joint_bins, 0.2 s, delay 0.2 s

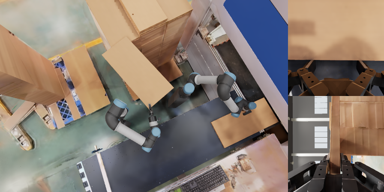R joints -274 -87 97 -11 -42 -90, 19 -52 415, -97 22 0, 0 0 -100, 18. L joints -26 -56 95 -130 -90 36, 448 929 17, 0 0 -100, -1 -100 0, 85. Camera 196 -194 1941, -18 8 -98, 42 91 0

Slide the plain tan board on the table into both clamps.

128 128 128 128 128 128 0 127 130 124 130 128 125 255
